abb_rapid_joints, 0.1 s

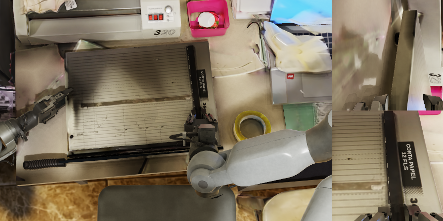R joints 17 56 -99 117 107 27 70, 454 -97 49, 71 2 -71, 5 -100 2, 18. L joints 47 -36 12 -60 -114 39 38, 507 289 34, 63 -74 -24, 15 -18 97, 44. Camera 113 -1 1287, 26 0 -96, -1 -100 0
T_ROB_R: MoveAbsJ [17.1,55.7,-99.4,117.4,106.8,26.6,69.8], vmax, fine, tool0;
T_ROB_R: g_MoveTo 17.9;
T_ROB_L: MoveAbsJ [47.0,-36.1,11.7,-59.9,-114.0,39.3,38.3], vmax, fine, tool0;
T_ROB_L: g_MoveTo 44.4;

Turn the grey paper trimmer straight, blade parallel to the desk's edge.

T_ROB_R: MoveAbsJ [17.0,56.1,-99.5,117.5,106.5,26.4,69.3], vmax, fine, tool0;
T_ROB_R: g_MoveTo 0.0;
T_ROB_L: MoveAbsJ [47.3,-36.3,11.8,-59.4,-114.7,39.0,37.2], vmax, fine, tool0;
T_ROB_L: g_MoveTo 43.3;
